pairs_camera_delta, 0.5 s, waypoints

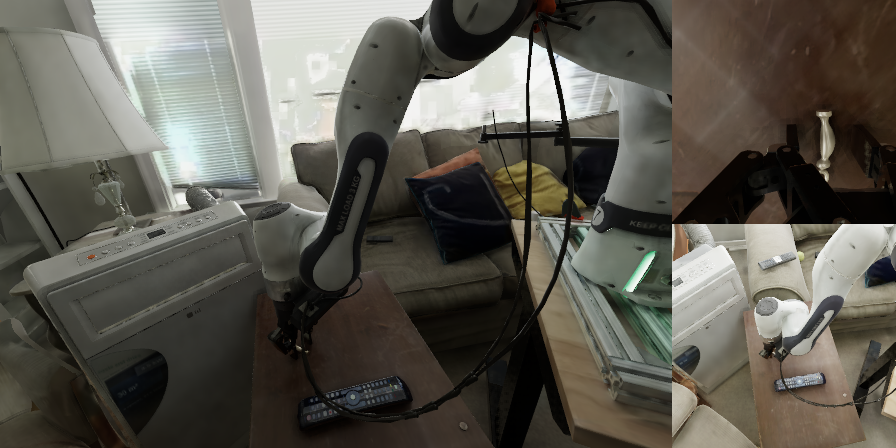R -82 286 626, 11 91 41, -59 39 -71, 40. Camera 529, -8 -90 -42

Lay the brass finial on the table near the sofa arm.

position x=+0 y=+1 z=+0 grip=-40
